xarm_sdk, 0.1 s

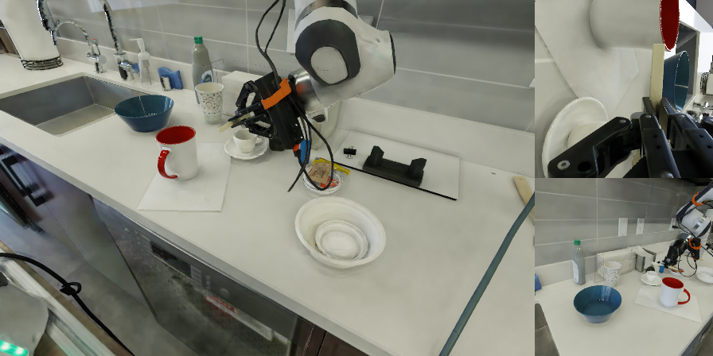R 519 -77 127, -13 85 -51, 1 52 85, 11. Camera 70 -431 411, 67 40 -62, 51 -86 1
arm.set_servo_cartesian([519.4, -76.5, 127.3, 121.1, -4.5, -173.7])
arm.set_gripper_position(108)

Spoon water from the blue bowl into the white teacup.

arm.set_servo_cartesian([520.1, -76.5, 126.8, 123.4, -3.9, -173.5])
arm.set_gripper_position(0)
